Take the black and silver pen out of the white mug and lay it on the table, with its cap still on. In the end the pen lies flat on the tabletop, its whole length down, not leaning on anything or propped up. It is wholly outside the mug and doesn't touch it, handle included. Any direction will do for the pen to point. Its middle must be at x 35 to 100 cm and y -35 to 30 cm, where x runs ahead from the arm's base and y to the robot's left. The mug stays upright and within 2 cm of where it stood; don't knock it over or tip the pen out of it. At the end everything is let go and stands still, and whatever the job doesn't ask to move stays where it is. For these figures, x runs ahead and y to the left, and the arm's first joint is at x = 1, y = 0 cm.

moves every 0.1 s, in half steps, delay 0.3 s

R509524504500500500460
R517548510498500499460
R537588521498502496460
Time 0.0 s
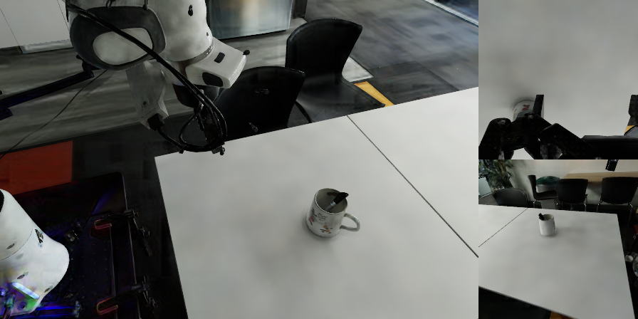C546 R486608370512598515465490593088e374502318

R551620531497502493460
R567642544496502492468
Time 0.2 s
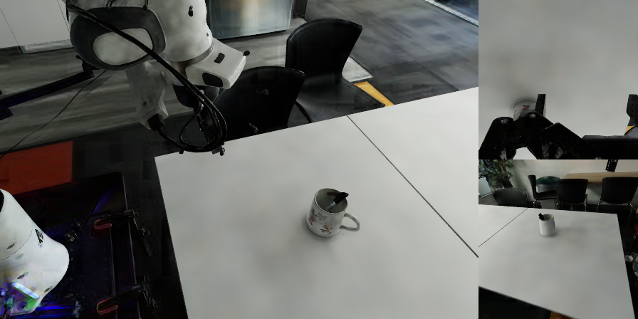C546 R486608370512598515465490593080e375501318

R575650553496504492478
R588648562494506491488
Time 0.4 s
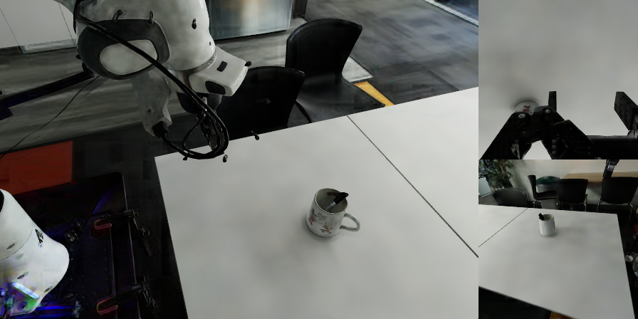C546 R488613371514598515466491593059e379501320

R603640570494506491500
R623624572494506491500
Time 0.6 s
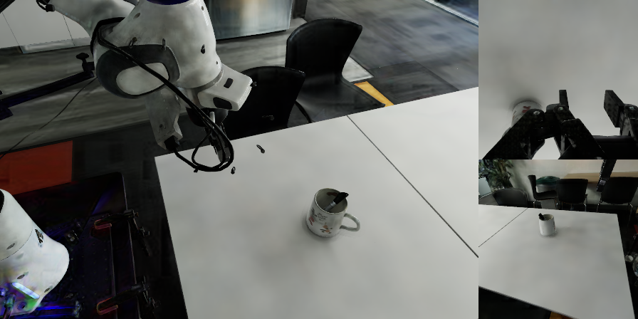C546 R492623373516598514465493593039e388500325

R636614574496506492500
R655594565496504492500
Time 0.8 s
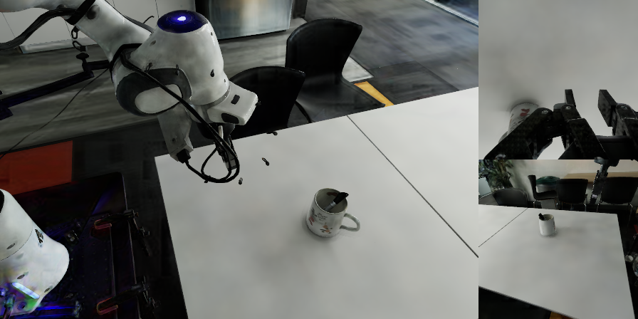C546 R496633376519598512466495594032e400501331

R668578557496504492500
R681554535497504493500
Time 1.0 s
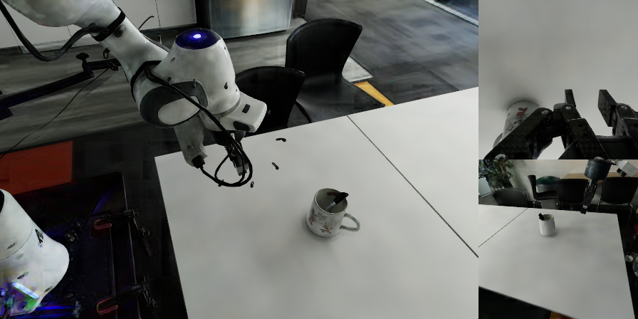C546 R503642381521597510467497594032e412504337

R688536518499504494500
R685516491
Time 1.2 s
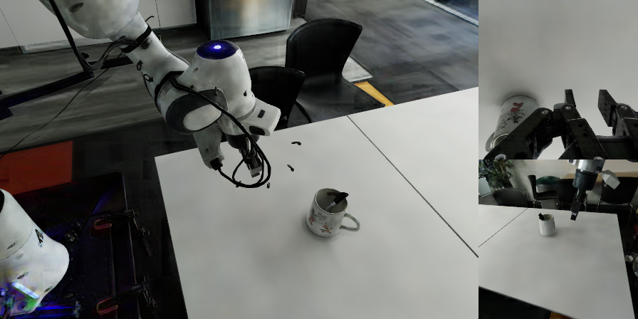C546 R512648385522597509468498595032e422509343

R681504469
R665494457
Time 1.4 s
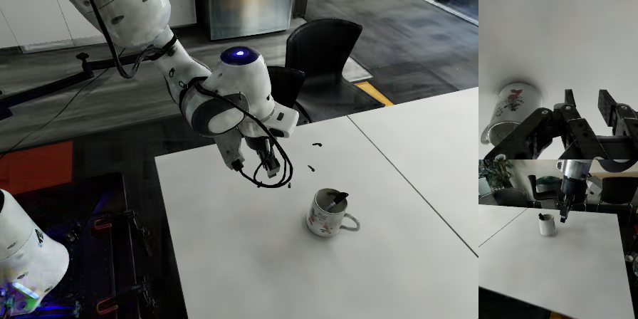C546 R524652388524597509469499595032e430514346

R649488456
R623488462
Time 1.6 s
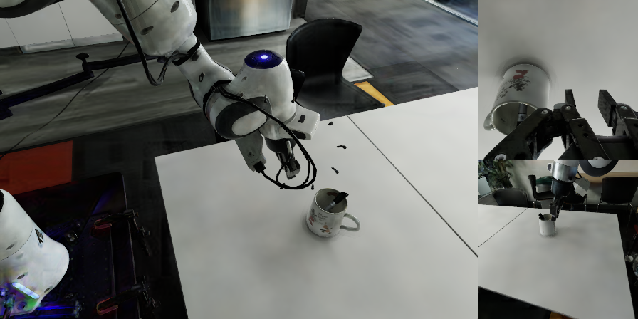C546 R537653387525596508470500595032e437519348

R603490468
R578492476
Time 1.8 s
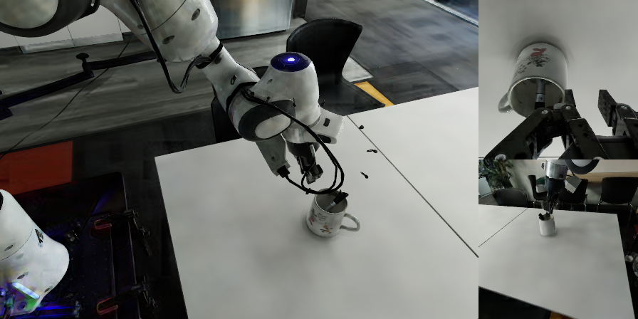C546 R551651381526596507471501596032e443524346

R560494484
R540498496
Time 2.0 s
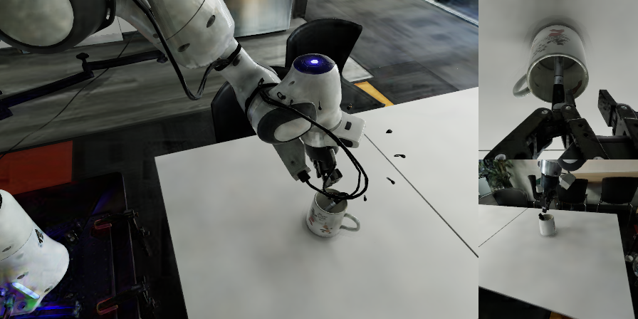C546 R557650378526596507471501596032e446526345

R525500503
R514500508
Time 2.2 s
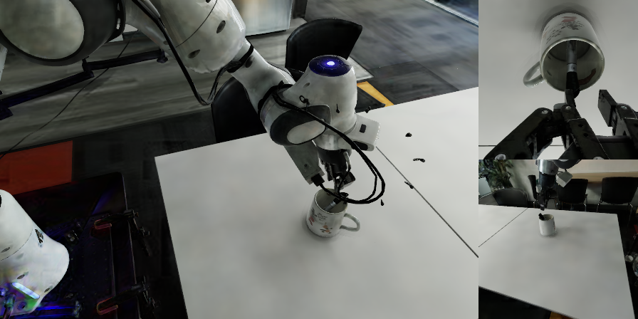C546 R562650375526596506471501596032e448529344

R509500509
R507498507
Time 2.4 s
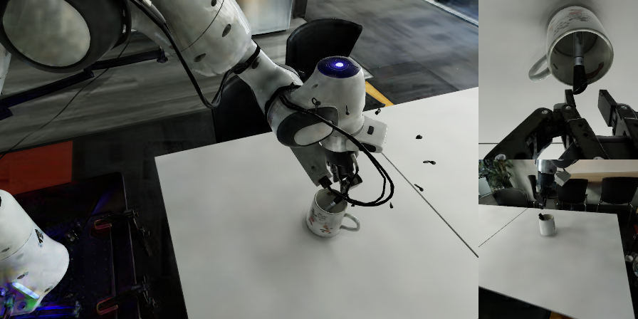C546 R565650374526596506471501596032e450530343

R505498506
R505498503
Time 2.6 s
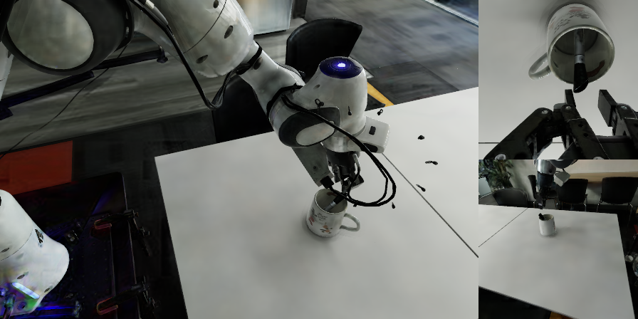C546 R565650374526596507471501596032e450530343

R504500501
hold
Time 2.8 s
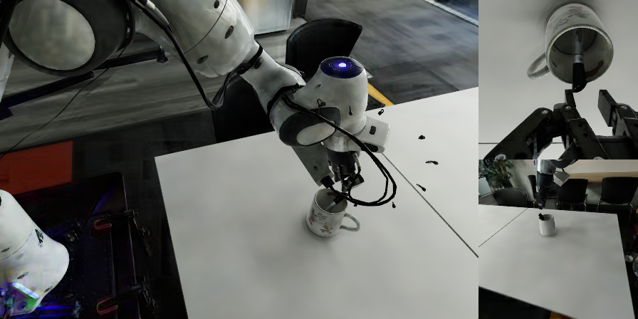C546 R566650375525597507470501595032e450531343

hold
hold
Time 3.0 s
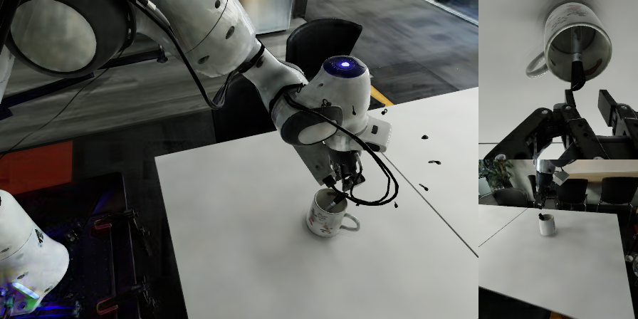C546 R566649375525597508470500595032e451531343

hold
hold
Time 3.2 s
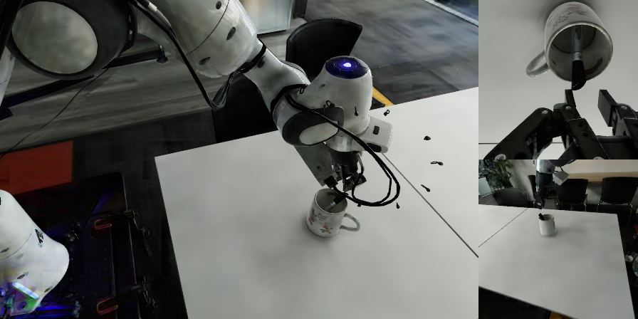C546 R566650375524597508469500595032e451531343

hold
hold
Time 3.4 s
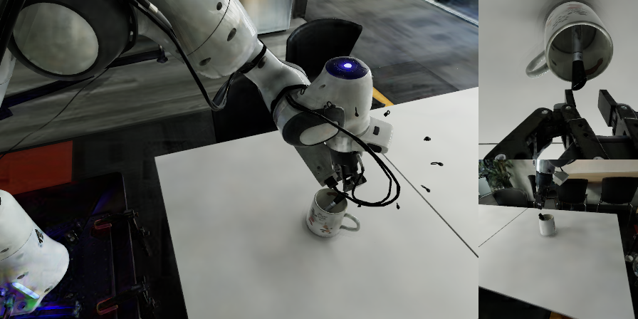C546 R566650375524597508469500595032e451532343

R488526496
R475554494498502499500
R475582494
R482596495500504497500
R494590498
R503578502501504496500
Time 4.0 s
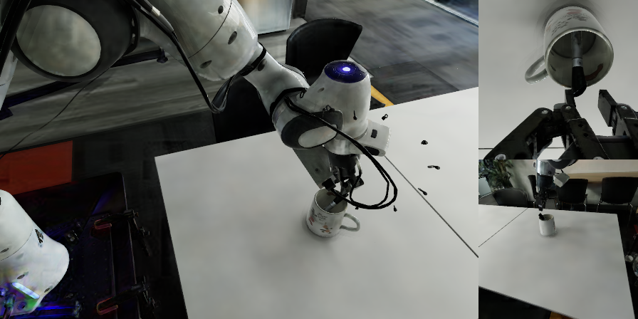C546 R565653375523597508469500595032e452532343

R509556504500504493500
R515538506500504493500
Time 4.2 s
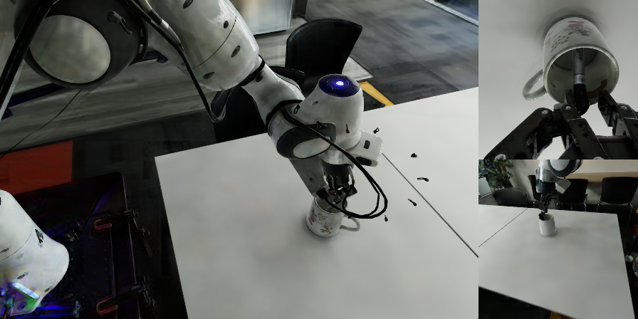C546 R563660374522597508469499595032e454535343

R515520506500502493500
R514508505500502493500
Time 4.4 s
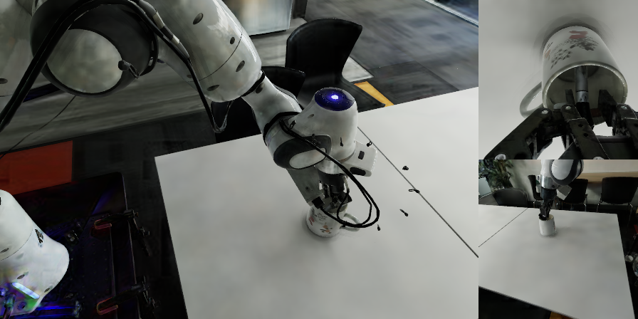C546 R562667374521597507470499595032e456538344

R513500506500502493500
R511498505500502493500
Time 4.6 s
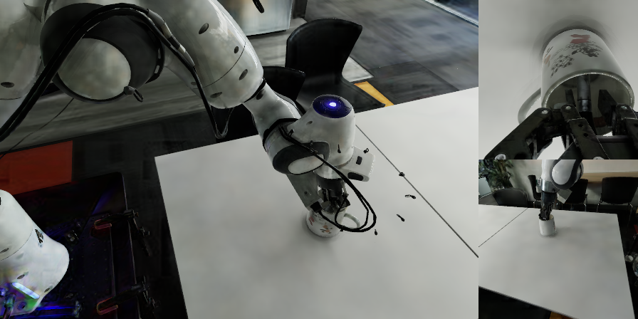C546 R562670374522597507470499595032e457540344

R509498504500502493500
R508500506500502493500
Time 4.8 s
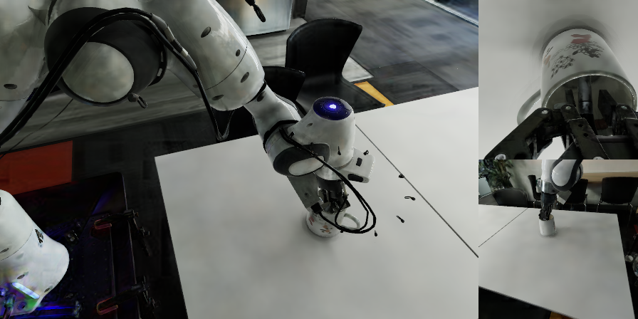C546 R563671374522597507470499595032e457541344

R505502503
hold
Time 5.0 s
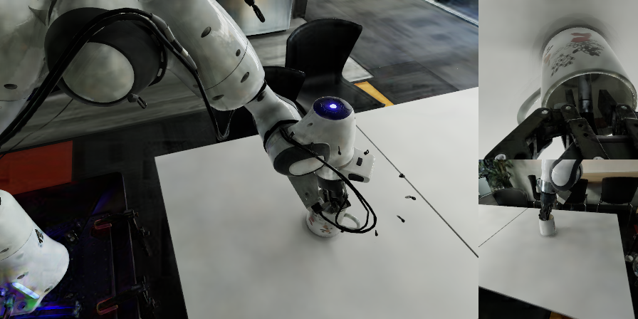C546 R563670374523597508470500595032e457541344

hold
R498500496
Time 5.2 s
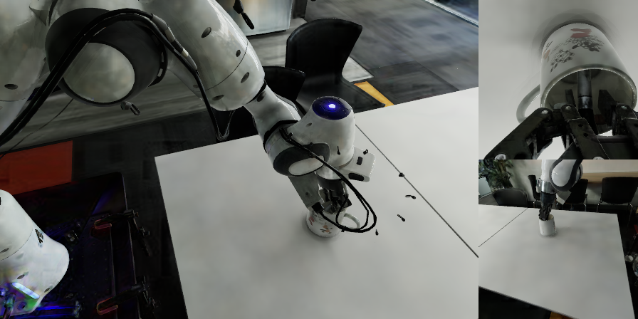C546 R564670375524597508469500595032e457541345

R496498495
R496498495
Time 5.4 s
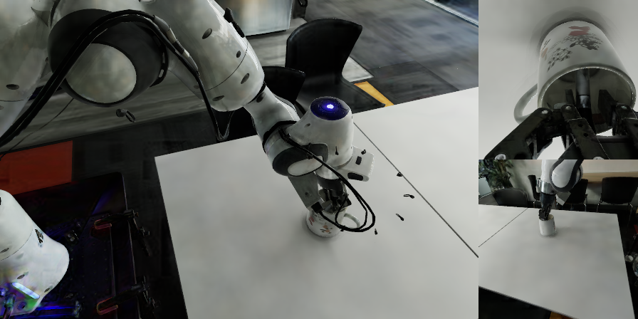C546 R564671375525597508470500595032e457541345

R495498497
R497498498
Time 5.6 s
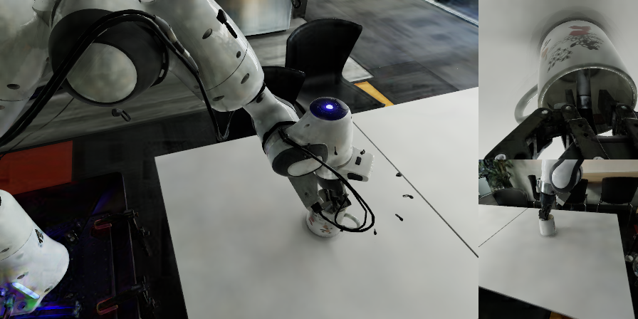C546 R564671375525596508470500595032e457541345

R496496499
R497496500
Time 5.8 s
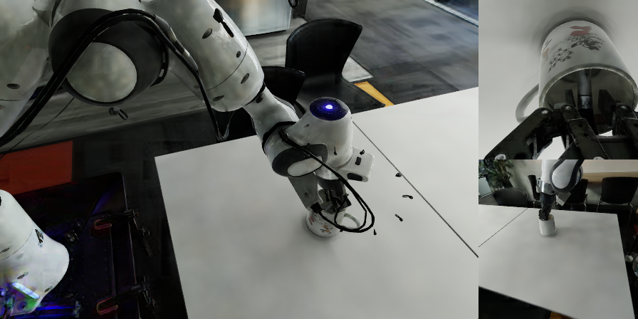C546 R564671375525596508471500596032e457541345

R497496500
R497494500499500502468
R498492499499500502468
R498494499499500502472
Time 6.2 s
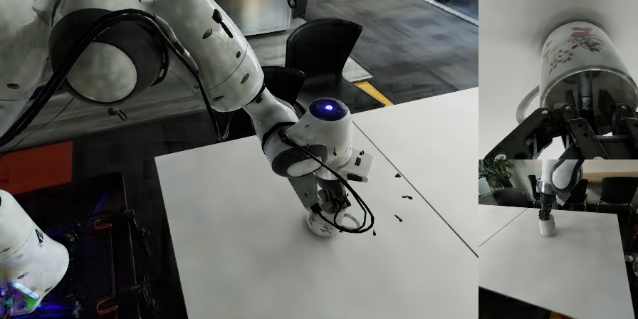C546 R564671375525596507471500596032e457541345

R497494498499500502482
R495498497500500503485
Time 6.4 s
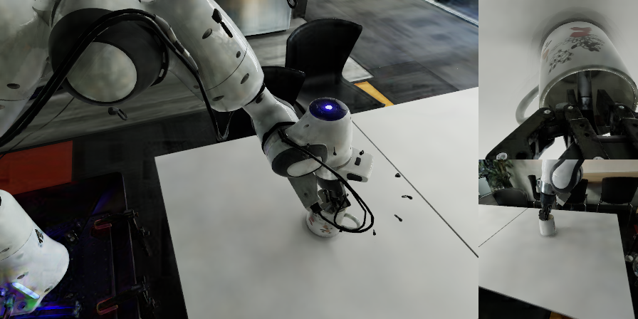C546 R564671375525596508471500596018e457541345

R495498497500500503485
R497486498500500503485
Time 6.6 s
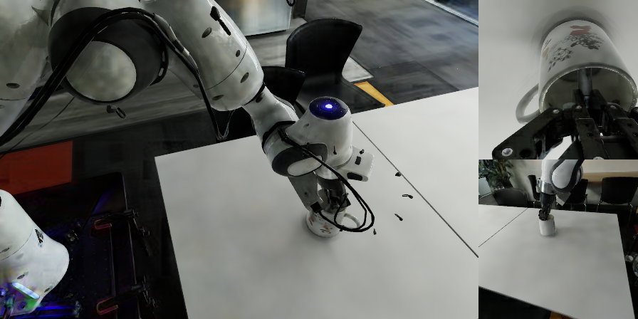C546 R564670375526596508471500596015e457541345

R498472499
R503450500
R503432500
R507412500490514500490
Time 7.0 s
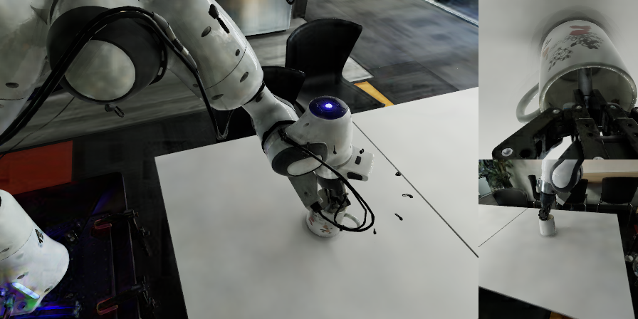C546 R564670375526596508471500596015e457541345

R509398501482528497490
R509394504473538496490
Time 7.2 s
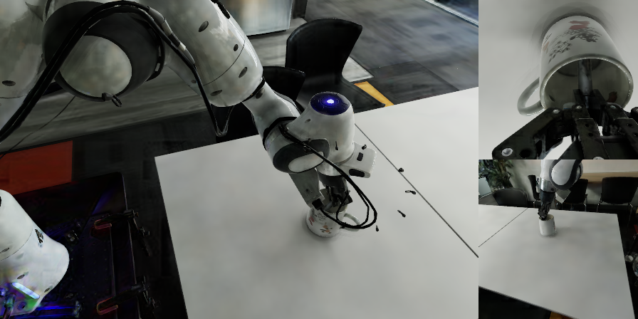C546 R565665375526596508471500596015e455538345

R508396513470542494490
R511412512475536494490
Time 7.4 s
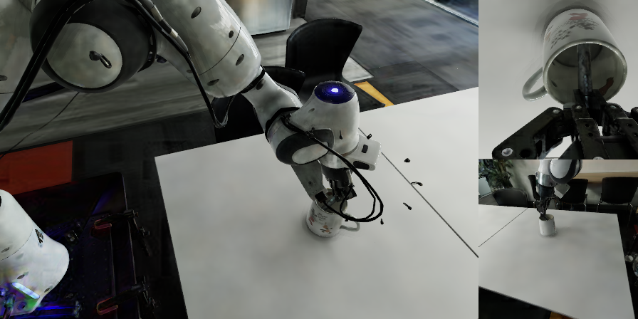C546 R566660374526596505474502597015e454536346

R514428508479530495490
R516460499487518498490
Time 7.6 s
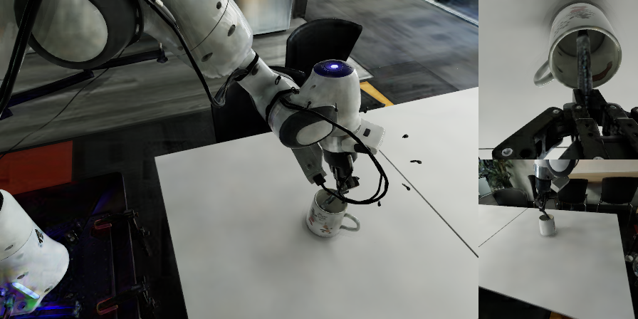C546 R566652375528596496484508598015e450533351

R516484492491510499490
R513500492494504501490
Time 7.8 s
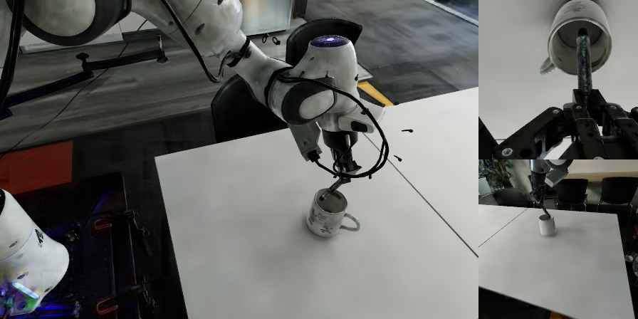C546 R566644376529595488494515599015e446531355

R512506494
R510506500
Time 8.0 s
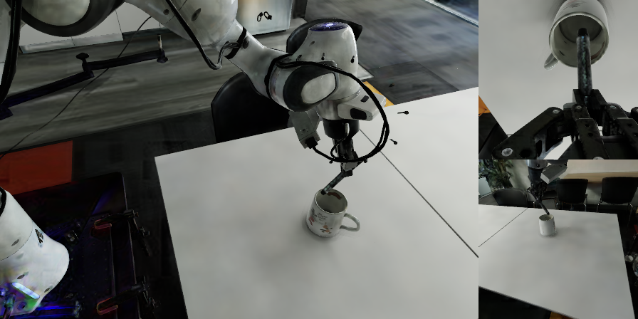C546 R567640377529594484499517599015e444530357

R510506502
R511506505
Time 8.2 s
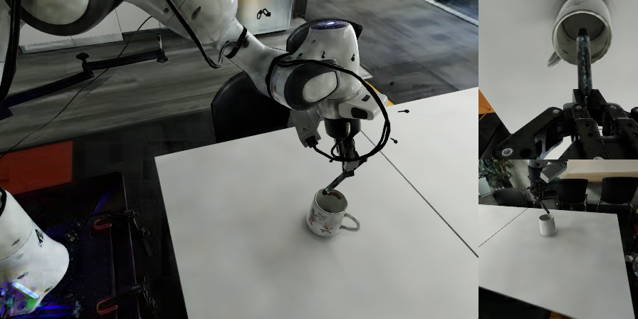C546 R567640376529594483500518598015e444530357

R511508505
R509508504
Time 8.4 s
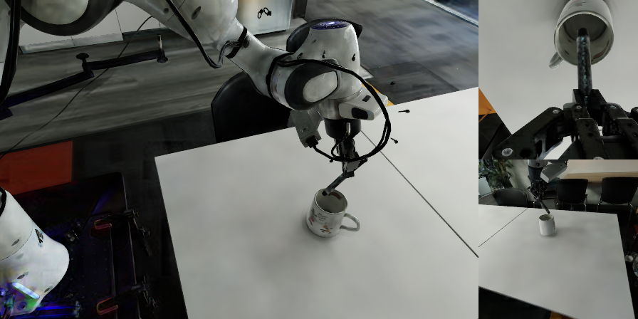C546 R567640375529594482500518598015e444530357

R505506503
hold
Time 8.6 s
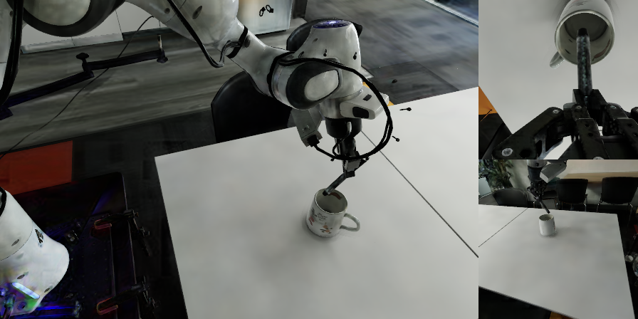C546 R567640375528594482500519598015e444530357

hold
hold
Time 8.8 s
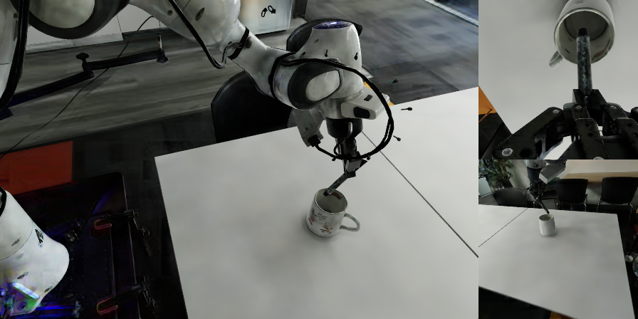C546 R568641376528594481500520598015e445532358

hold
hold
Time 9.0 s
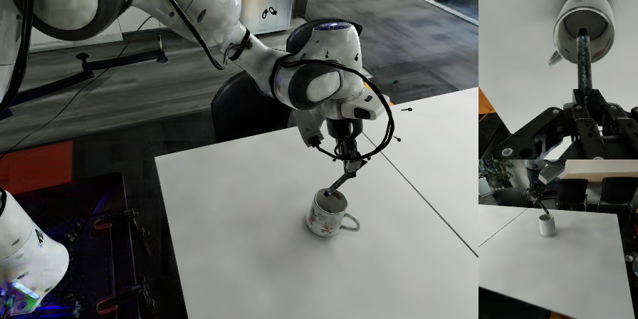C546 R568641376529594481500520598015e445532358

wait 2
R497498500
R497498500
R497496500
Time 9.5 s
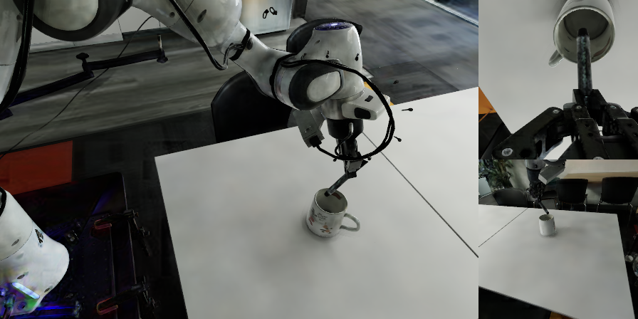C546 R569641376528594481500520598015e446532358

R469498513497494508490
R439498523497488515490
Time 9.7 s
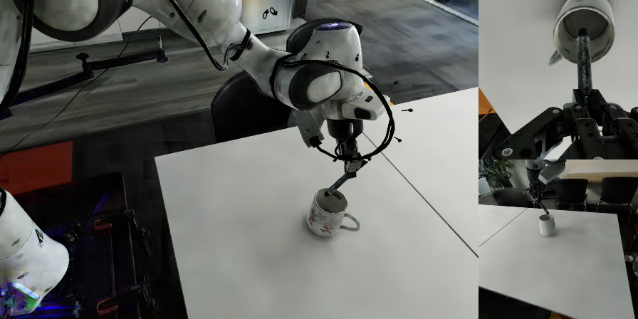C546 R569641376528594481500519598015e446532358

R400500537492478529490
R371502544490468542490
R358506542487460550490
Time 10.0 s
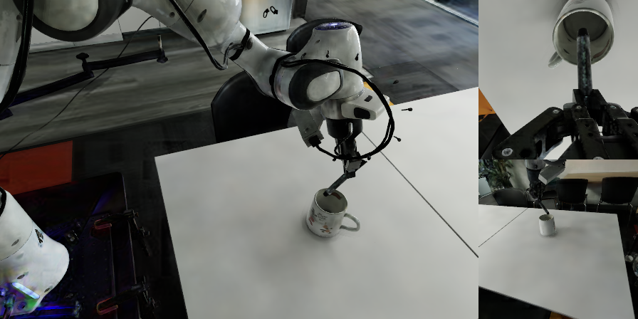C546 R566641377526595481498520598015e445531358

R357508536486456554490
R366520528487456557490
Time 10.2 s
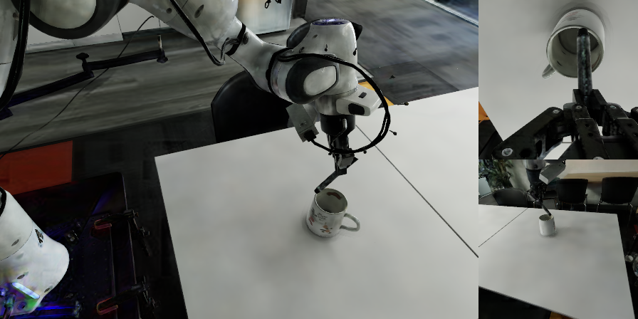C546 R561642380521596480493522597015e444530358

R373530523489456558490
R387544521489456558490
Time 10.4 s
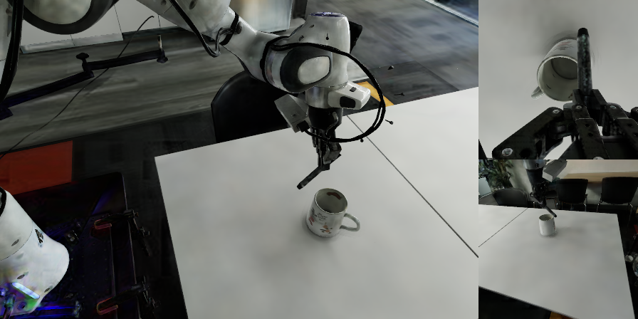C546 R548642384508597477479524595015e442528358

R397556521490456559490
R411580518490456559490
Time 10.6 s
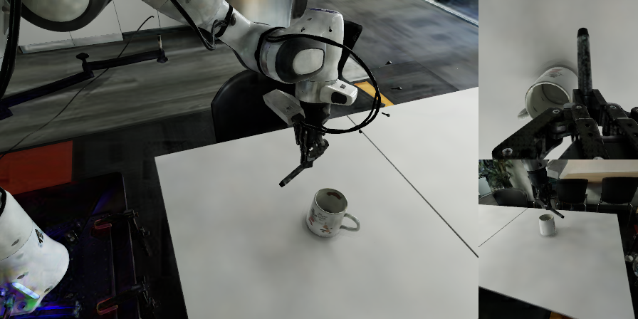C546 R538643385496596473465524591015e441528358

R420600517492458560490
R435624513493460559490
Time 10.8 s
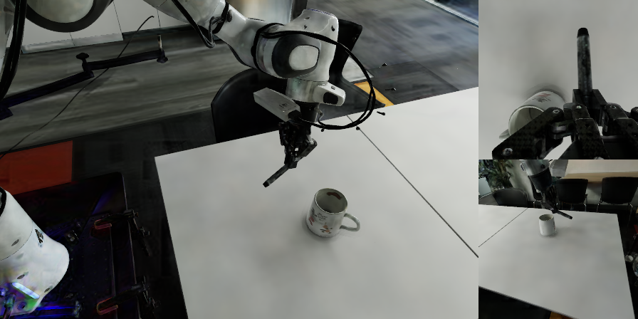C546 R531644386488594469456523587015e441529359

R446638511492462556490
R464642509494468547490
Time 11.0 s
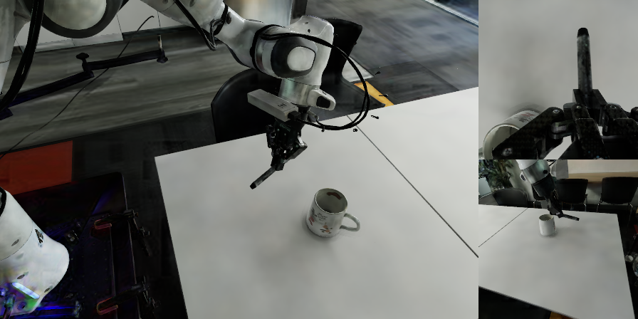C546 R521650387476589462441518579015e444533362

R475640507495474538490
R491626506498482523490
